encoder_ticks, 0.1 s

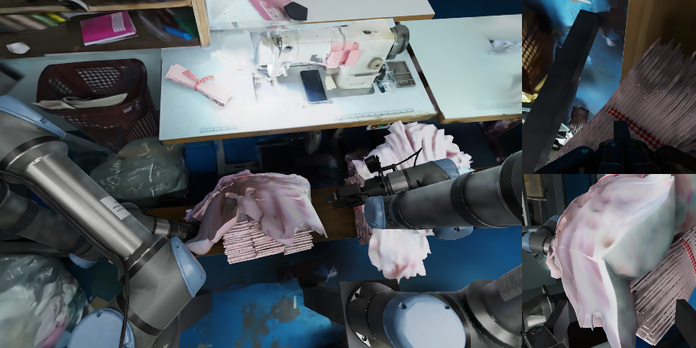R joints -93 -112 -148 -21 148 -12, 297 -207 63, -7 85 -51, 1 -51 -86, 88. L joints -43 -161 -124 -210 -63 136, 227 158 -124, -10 -77 -63, 96 9 -26, 0. Camera 95 22 792, 38 -4 -92, -4 -100 3
995,769,361,1810,3737,1907,88,1555,211,636,-338,1333,3591,0

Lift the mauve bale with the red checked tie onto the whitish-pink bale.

1033,862,441,1653,3658,1940,88,1535,148,695,-397,1319,3501,0
